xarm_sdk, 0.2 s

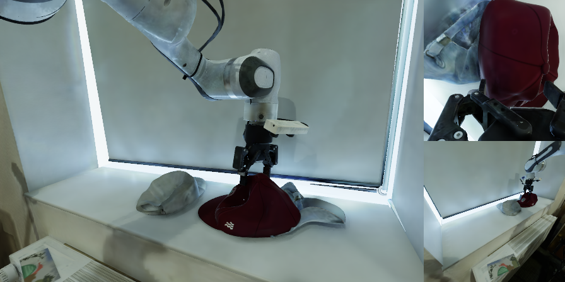R 610 -393 97, -11 7 -99, -77 62 13, 87. Camera 57 -441 339, 94 28 -21, 28 -96 -5
arm.set_servo_cartesian([610.2, -393.3, 97.0, 172.6, -1.0, -128.7])
arm.set_gripper_position(847)

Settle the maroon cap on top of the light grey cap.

arm.set_servo_cartesian([615.1, -394.1, 91.3, 172.7, 0.1, -129.3])
arm.set_gripper_position(850)
